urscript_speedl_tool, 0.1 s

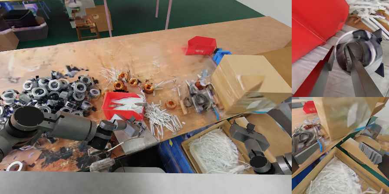R 565 686 341, 40 48 78, 89 0 -46, 78. L -42 777 374, 33 85 42, 78 0 -63, 17. Base. Camera 809, 3 80 60, 100 -4 0

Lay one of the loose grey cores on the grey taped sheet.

speedl(in_tool([0.000, 0.000, 0.000, 0.00, 0.00, 0.00]), a=5) # right
rq_move(0) # right
speedl(in_tool([-0.010, 0.030, 0.013, 0.11, -0.02, -0.11]), a=5) # left
rq_move(255) # left
set_base([0.000, 0.000, 0.00])
